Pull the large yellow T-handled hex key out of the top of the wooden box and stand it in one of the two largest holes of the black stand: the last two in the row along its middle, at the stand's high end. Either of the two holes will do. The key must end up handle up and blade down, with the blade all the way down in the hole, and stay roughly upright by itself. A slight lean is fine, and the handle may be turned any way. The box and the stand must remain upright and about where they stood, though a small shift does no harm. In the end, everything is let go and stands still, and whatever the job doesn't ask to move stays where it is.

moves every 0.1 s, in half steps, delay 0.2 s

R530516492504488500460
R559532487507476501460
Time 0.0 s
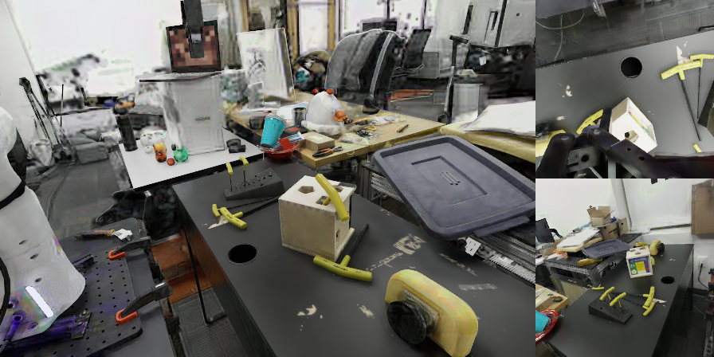C526 R462511406495600494473505596087e361447353

R604558476514458501460
R636576470517446502467
R653588470520438503476
R657590474521434504485
R653584483523430503494
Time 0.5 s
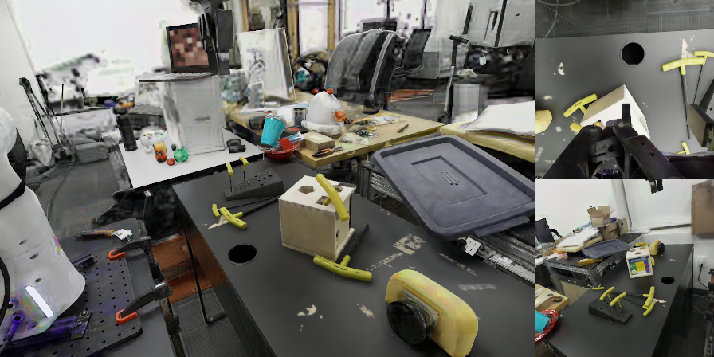C526 R478520401496600500451498587047e370446356

R652576489524428502500
R645570492524428502500
R640568493524428502500
R634564494524428502500
R630564494525428500500
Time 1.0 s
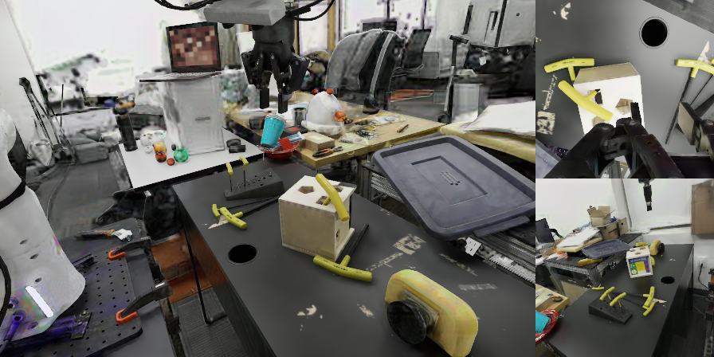C526 R501537396491599511419486557041e392447363

R620562493523430501500
R610560491524428502500
R597556494525428504500
R592552497525428504500
R581550501527428503500
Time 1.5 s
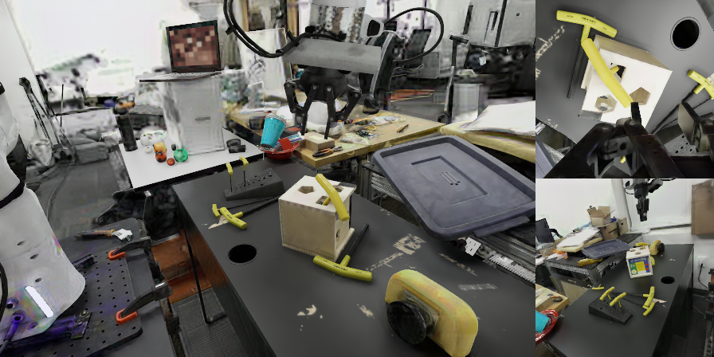C526 R519550393483597519403480514041e414455370

R574548505527428503500
R564544508527430503500
R558540509527432503500
R548538512523448503500
R542538513519462501500
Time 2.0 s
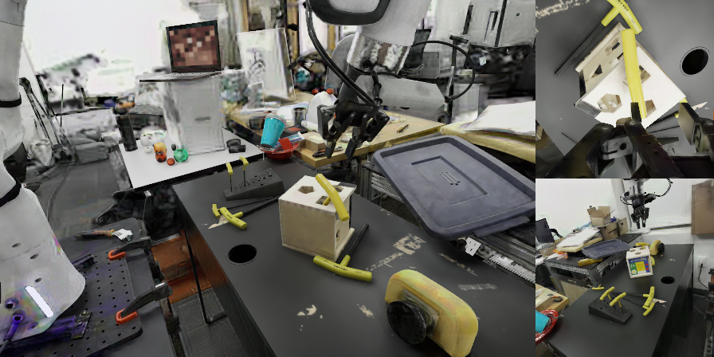C526 R529561392472594521407479468041e431467372

R532524512514478501500
R522508511512488500500
R517492509510494501500
R513484507509498500500
R511482508507498501500
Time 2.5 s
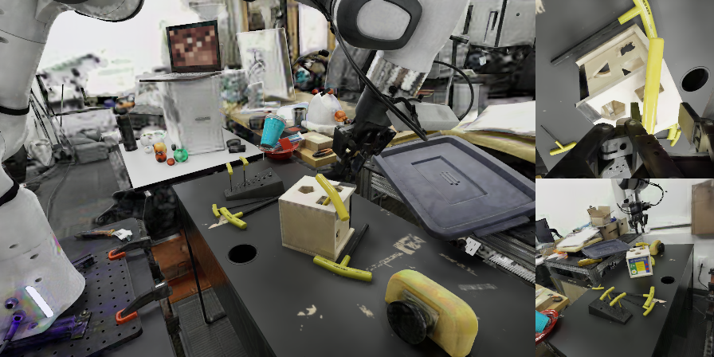C526 R533568393467592521414480453041e439475372

R508484507507498501500
R507490505507500501500
R506496503
R503502501
hold
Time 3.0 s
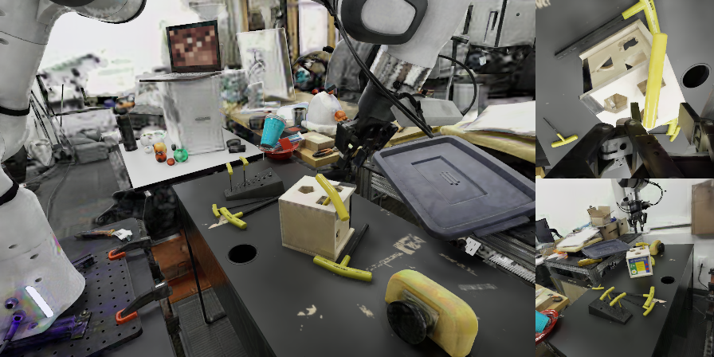C526 R534565393468592524414482452041e440476372

hold
hold
hold
hold
hold
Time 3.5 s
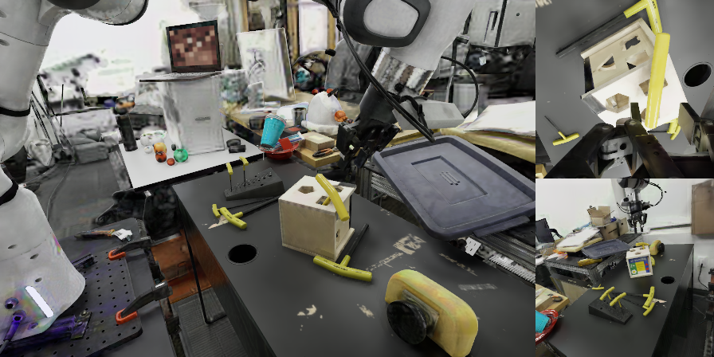C526 R534566394467591524414482452041e441478372

R490520503496500509500
R482540508494500517500
R473560513491500525500
R471574514490502531500
R473576513490502526500
R478572510490502519500
R482558508491502509500
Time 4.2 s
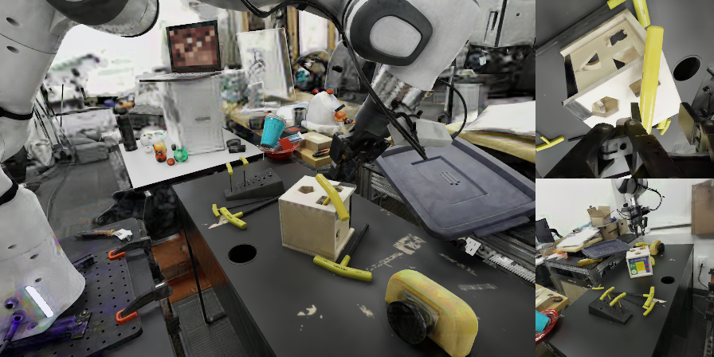C526 R528574396454586523418469451041e444483372

R482544505491502505500
R486528503492502502500
R488522502493504499500
R491516500492504498500
R493514499494504497500
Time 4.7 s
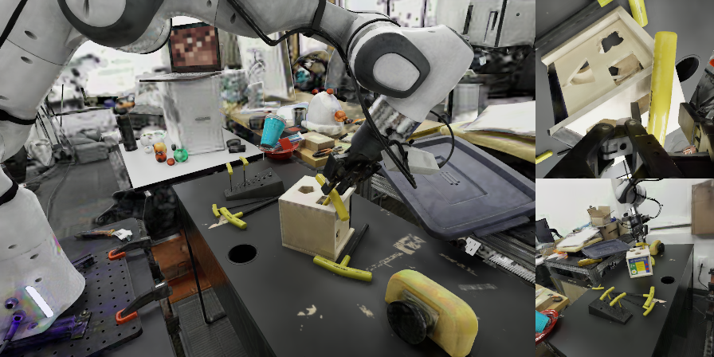C526 R525583398449583522420464451041e447488374

R495510498494502497500
R495508498494502497500
R495506498494502497500
R494506497494502497500
R494504497495502498500
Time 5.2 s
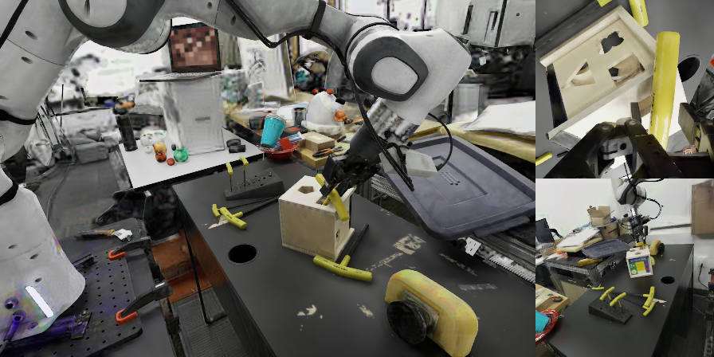C526 R525584398450584522420464452041e447488374

R493500495
R494496494
R496494493
R498496497
R499498498500500500491
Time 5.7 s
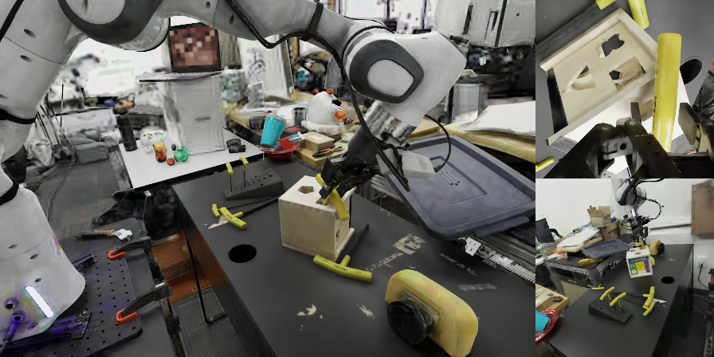C526 R524585398450584520419464453041e447487374

R500502500500500500491
R502502499500500500494
R503502501
R503502501
hold
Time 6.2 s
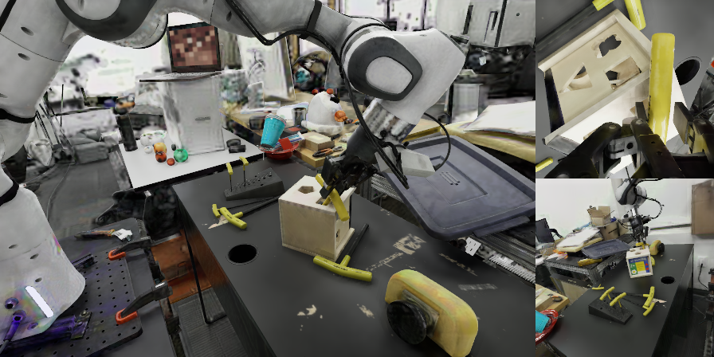C526 R524584398450585520419464454032e446486374

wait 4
R503502501500500500467
R503502501500500500467
R502502499500500500471
R502502499500500500480
R502502499500500500480
R502502499500500500480
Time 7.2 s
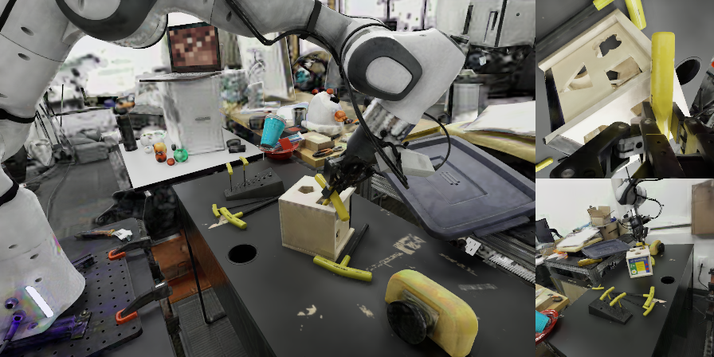C526 R524584398451585520419464453020e446486374

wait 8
R504492500
R508484498
R517460497499500494490
R523434496498502488490
R524396489494504473490
R520362482494506460490
R500334479491508450490
R470320480490508446490
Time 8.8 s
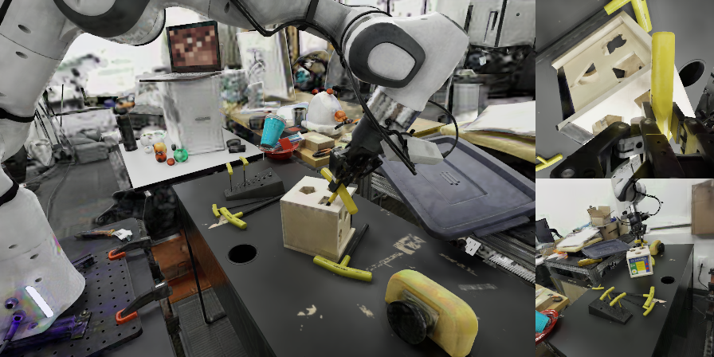C526 R531576397460590519415472455020e442481374

R452364483495506462490
R429382487495506466490
R421398487496506468490
R430418486496506472490
R435428490497504479490
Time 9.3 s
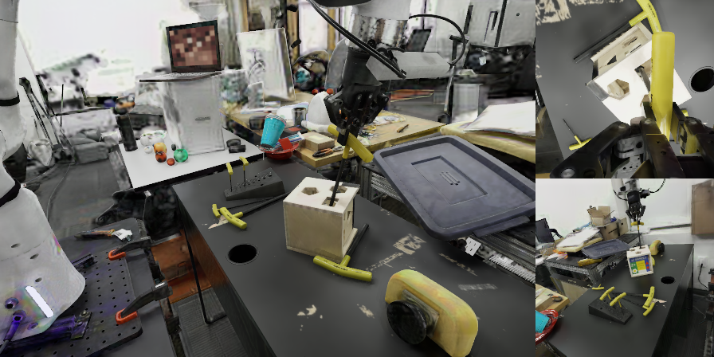C526 R532550395487598514409494459019e424461372

R445454492500502488490
R457478492502502495490
R467494493
R476502493
R478500494
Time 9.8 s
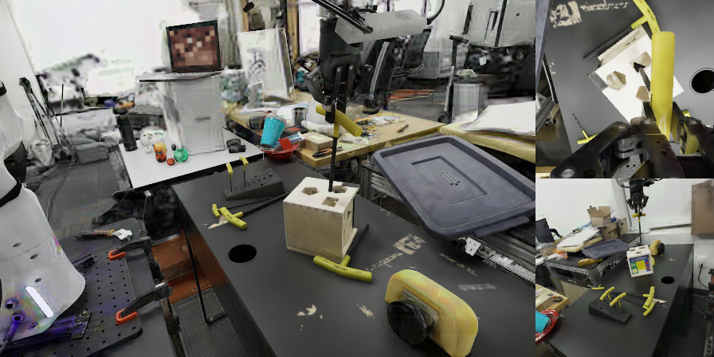C526 R526541394496599513408502460019e412453369

R479496496
R480492497
R484490500
R488492500
R496496500
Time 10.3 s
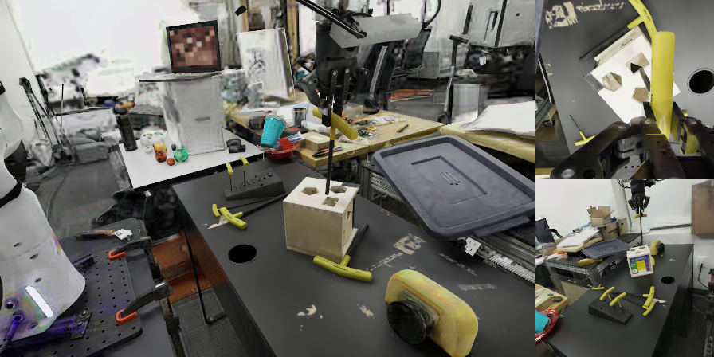C526 R524541393496599514408502461019e410453369

hold
R504504500
R505504502
R505504502
R505502502
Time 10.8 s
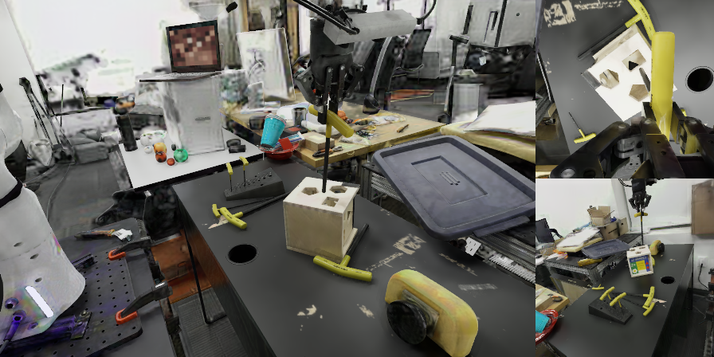C526 R523541393497599514408502461019e408452368

R505502502
R505502502
R505502502
R505502502
R505502502
R505500502
R505498502
R505496502
R504496503
hold
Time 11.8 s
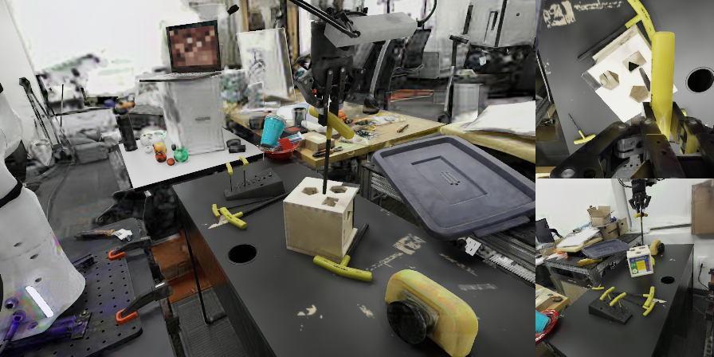C526 R523541393497599514408502461019e409452368

hold
hold
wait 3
R489492525498514501490
R479486548497528502490
R464478584495544503490
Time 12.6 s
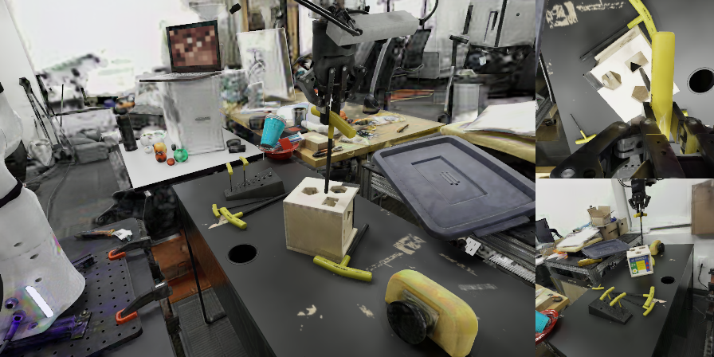C526 R524541394497599514407502462019e409452369

R453472609492554502490
R445470620490560503490
R442472622489562501490
R443480619489562501490
R444486614488560500490
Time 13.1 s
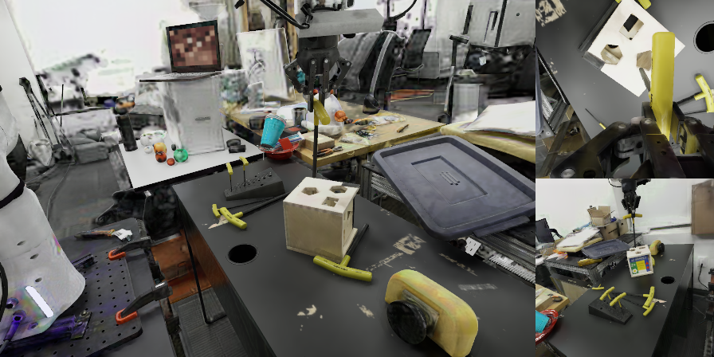C526 R518537415497599512400498494019e406451372

R449494613488560500490
R453498613488560500490
R458502617490560499490
R464508621490560499490
R470516622488560500490
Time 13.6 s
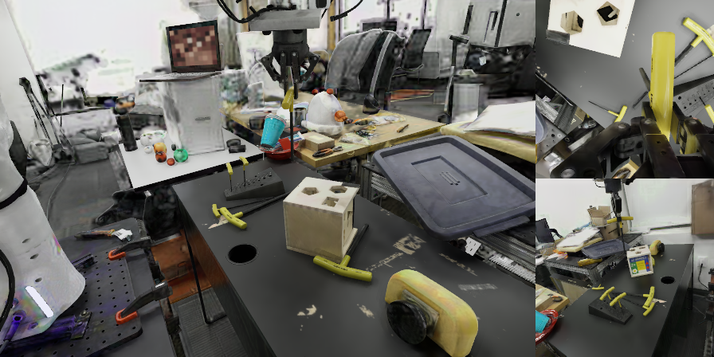C526 R506536440498600508406495533019e404451378

R475522624488560500490
R477530623487562501490
R477536623487564501490
R478544620485566502490
R479552619486568503490
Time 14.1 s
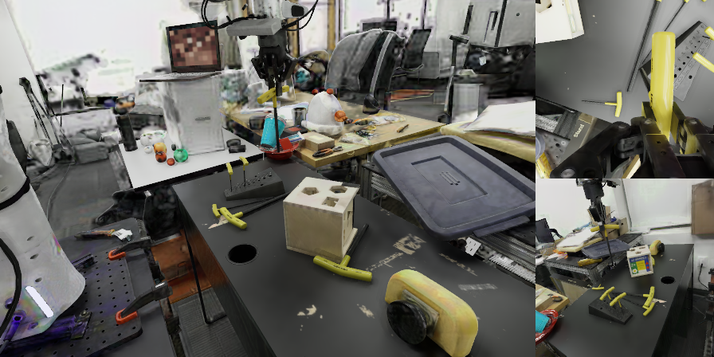C526 R498540465498600505426495567019e407455387

R483564613486566503490
R487576608488562502490
R492592589488542500490
R496604571490524499490
R504594544494510497490
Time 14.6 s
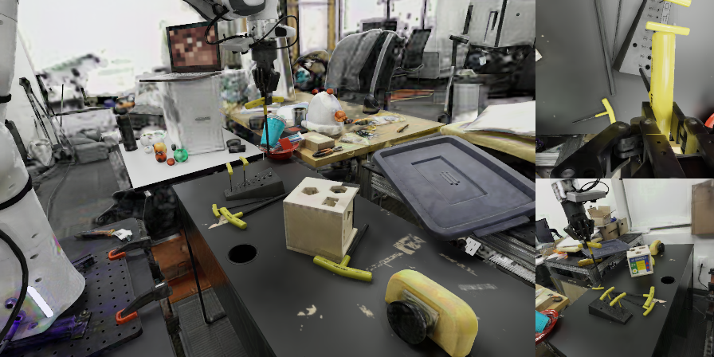C526 R491552487495600500458498591019e412464399

R512580525495504496490
R515546510
R514518501499500494490
R513500499499498494490
R512492498499498494490
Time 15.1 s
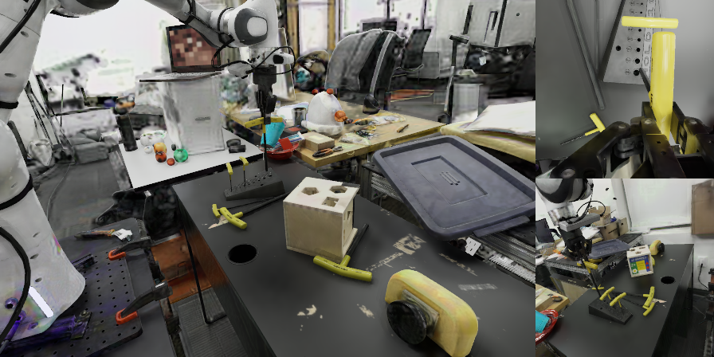C526 R490567493493600498463500593019e416471407

R510494497499498494490
R509496495
R506498494
R503498496
hold
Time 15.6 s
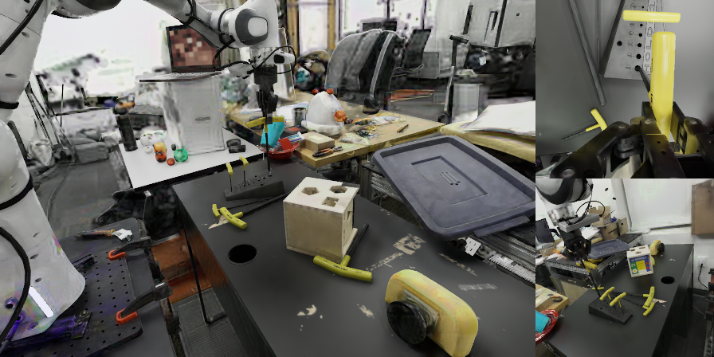C526 R492566493496600498463501593019e416471407

hold
R496500497
R496500497
R497500495
R497500495
R497500495
R497500495
R496500497
hold
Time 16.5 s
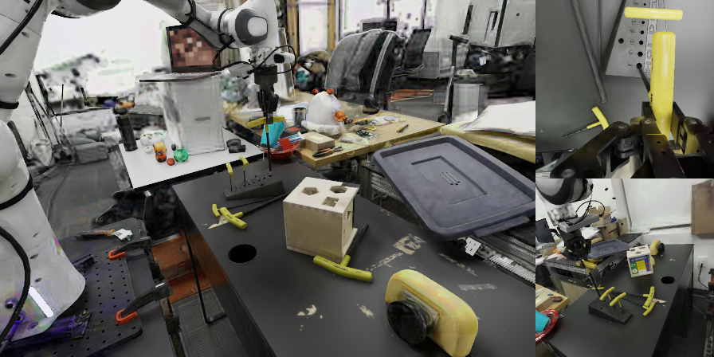C526 R492566493497600497462501593020e416471407

hold
hold
hold
hold
hold
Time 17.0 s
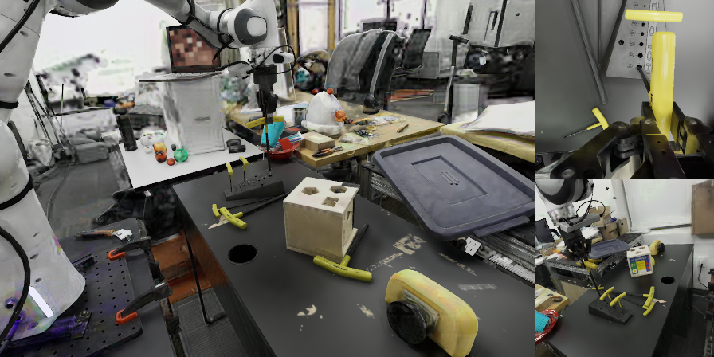C526 R491566493496600498462501593020e416471406

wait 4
R501510497
R500520496
R500522496
R501522497
R502514499
R503510501
R503506501
R503504501
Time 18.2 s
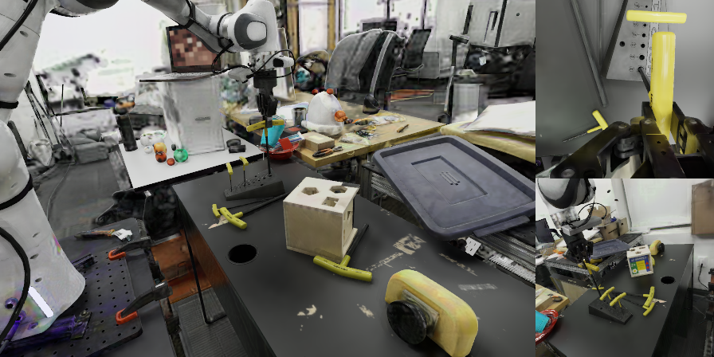C526 R491569492496600498462501593020e416471406

R503504501
R503504501
R503504501
R503504501
R504504503
R504504503
R502504503
R502502503
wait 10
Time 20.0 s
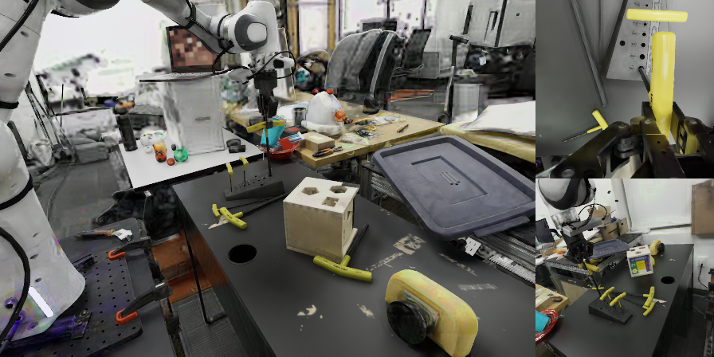C526 R491569492497600498463501593020e416471407

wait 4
R499500498
R499502498
R499508498
R499514498
R499520498
R500522500
R500522500
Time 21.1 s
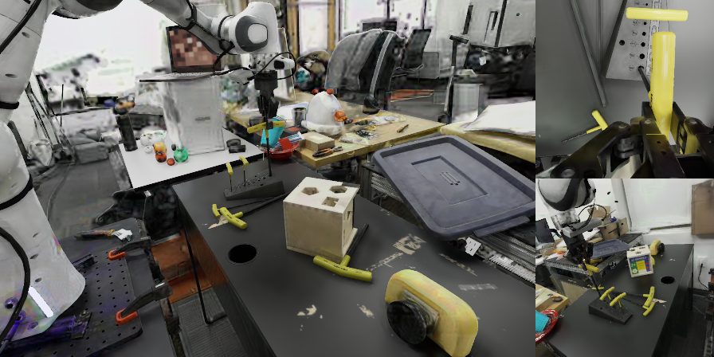C526 R491570492496600497462501593020e417472407

R503520501
R503518501
R503520501
R503520501
R502522499
